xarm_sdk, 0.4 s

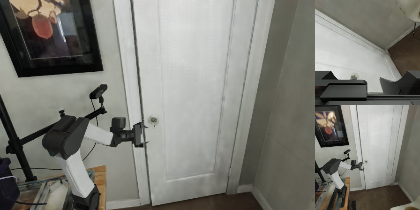R 301 301 141, 94 21 -26, -11 -56 -82, 74. Camera 194 -497 667, 20 90 -40, 97 -24 -5
arm.set_servo_cartesian([300.8, 300.8, 140.6, -107.6, -30.1, -68.5])
arm.set_gripper_position(850)

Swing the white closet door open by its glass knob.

arm.set_servo_cartesian([296.5, 356.3, 117.5, -99.5, -18.3, -77.9])
